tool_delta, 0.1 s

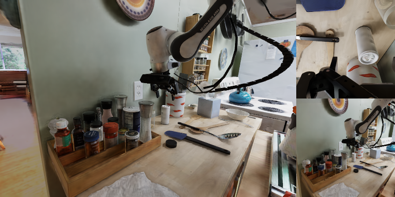R 101 156 703, 23 91 35, -83 0 55, 88. Camera 331, 1 22 98, 100 -4 0

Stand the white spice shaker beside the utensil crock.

R500498497500500499499
